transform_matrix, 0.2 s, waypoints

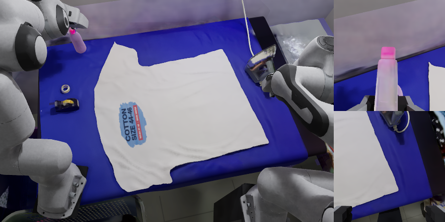R 330 -402 312, -1 0 -100, 2 -100 0, 78. L 645 500 195, 33 -3 -94, -4 -100 2, 18. Camera -179 -12 1154, 43 3 -90, 11 -99 2
right matrix: 1.000 0.022 -0.012 0.330 0.022 -1.000 0.001 -0.402 -0.011 -0.001 -1.000 0.312; gripper: 0.078
left matrix: 0.942 -0.036 0.333 0.645 -0.027 -0.999 -0.030 0.500 0.334 0.019 -0.942 0.195; gripper: 0.018

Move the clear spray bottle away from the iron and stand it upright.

left matrix: 0.943 -0.049 0.330 0.636 -0.046 -0.999 -0.016 0.531 0.330 0.000 -0.944 0.197; gripper: 0.000
